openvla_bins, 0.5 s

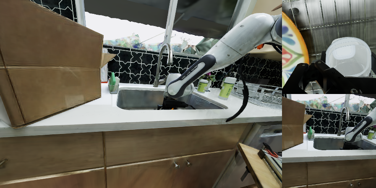R 190 185 702, -10 94 33, -99 -8 -6, 74. Camera 212, 10 -94 -33

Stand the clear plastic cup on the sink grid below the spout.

128 129 128 128 128 128 100
